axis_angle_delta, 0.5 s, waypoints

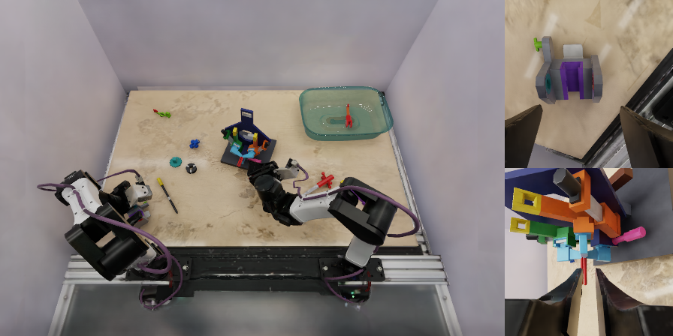R 324 5 113, 96 12 -24, -15 -50 -86, 17. L 151 414 69, 17 -32 -93, -86 -50 2, 85. Camera -155 12 954, 48 0 -87, 0 -100 0

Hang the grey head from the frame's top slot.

right position: 0.0 0.0 0.0; rotation: 0.95 -0.20 -0.25 0.2
left position: 0.6 -0.2 0.0; rotation: -0.56 -0.83 0.00 1.8; gripper: 8.5
